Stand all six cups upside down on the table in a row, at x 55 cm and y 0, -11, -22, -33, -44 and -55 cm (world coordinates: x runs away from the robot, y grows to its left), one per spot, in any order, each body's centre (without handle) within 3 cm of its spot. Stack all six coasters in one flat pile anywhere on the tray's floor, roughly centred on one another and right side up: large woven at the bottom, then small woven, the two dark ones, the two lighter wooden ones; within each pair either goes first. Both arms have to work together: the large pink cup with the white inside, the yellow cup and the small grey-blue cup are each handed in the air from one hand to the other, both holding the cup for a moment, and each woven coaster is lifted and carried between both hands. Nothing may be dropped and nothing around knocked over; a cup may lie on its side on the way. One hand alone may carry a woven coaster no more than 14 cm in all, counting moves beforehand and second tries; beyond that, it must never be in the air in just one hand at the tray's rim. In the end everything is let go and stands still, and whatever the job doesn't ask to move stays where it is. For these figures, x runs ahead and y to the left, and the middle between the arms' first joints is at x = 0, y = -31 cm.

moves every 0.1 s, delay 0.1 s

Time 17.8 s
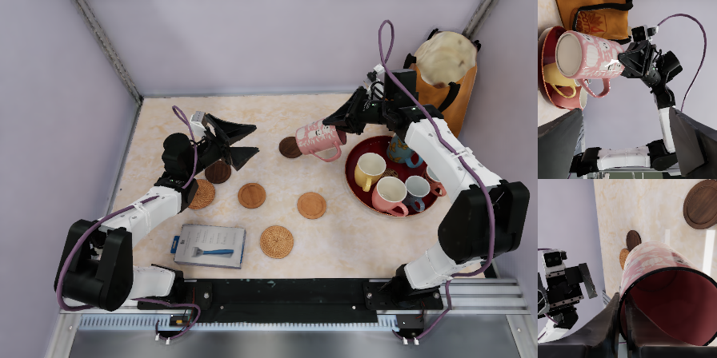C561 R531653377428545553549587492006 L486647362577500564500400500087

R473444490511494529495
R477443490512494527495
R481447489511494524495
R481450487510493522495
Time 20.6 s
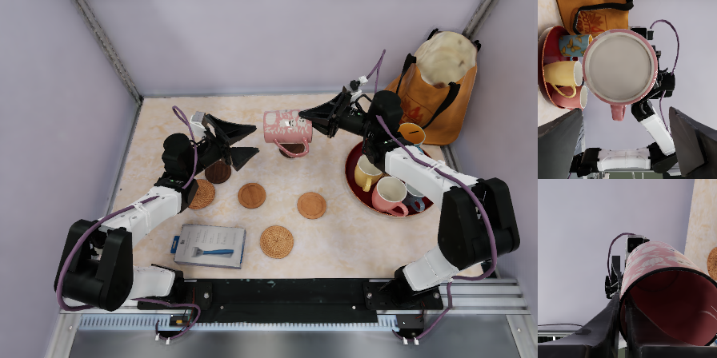C561 R515638372414500551500600500006 L486648362577500564500400500087

hold
hold
hold
hold
R500503500 L503502502
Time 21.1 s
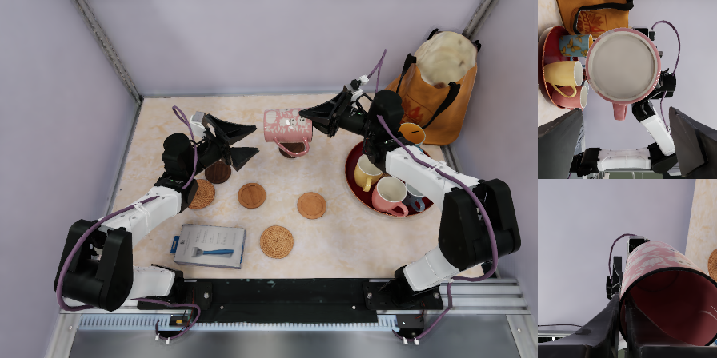C561 R515637372414500551500600500006 L486648362577500564500400500087

R500503500 L506505504
R500503500 L512509507
R500502500 L516512511
L519508514
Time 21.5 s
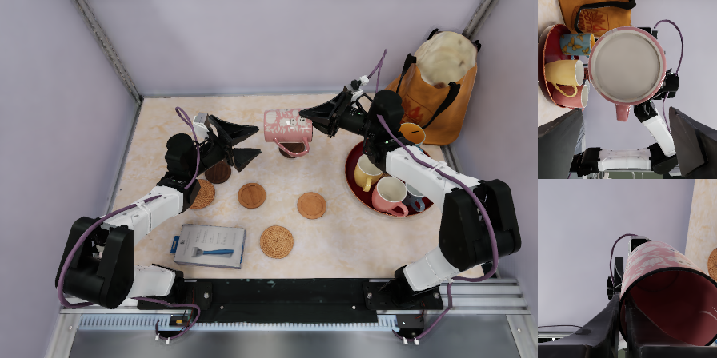C561 R515638372414500552500600500006 L488650362578502563500400502087

L519499516503499498500
L519489518505499498500
R499500498 L521484518505499497500
R497500495500496501495 L518485515505500498500
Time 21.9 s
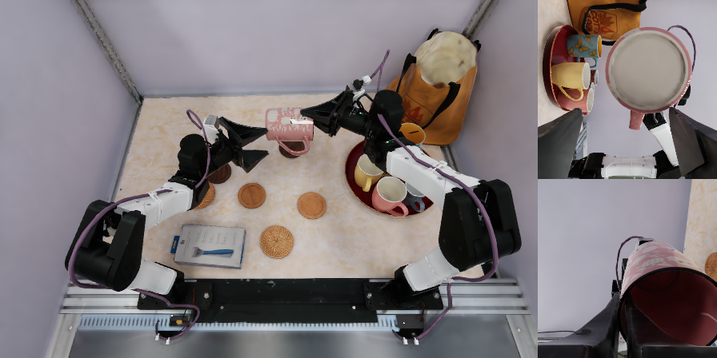C561 R517638374416501555501600500006 L493654365577504563501400504087

R495500493500495501495 L516488513504499498500
R495500493500496501495 L511489514503498498500
R496500494500496501495 L510491515503498498500
R496500494500496501495 L509492515
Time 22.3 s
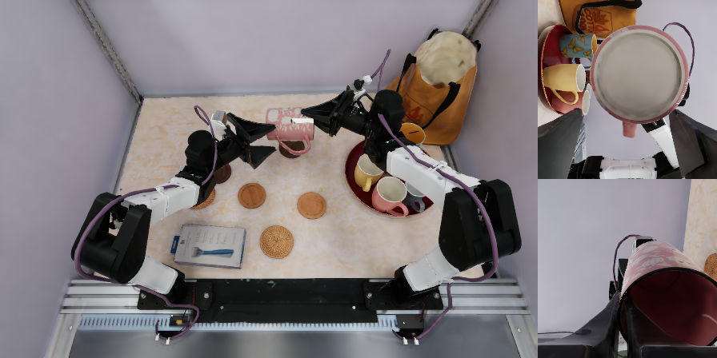C561 R517638374416501555501600500006 L498652366578501562500400502087

R496499495500497501495 L509495514
R497500496500497501495 L509497514
R497500496 L506498512
R498500498 L502501509
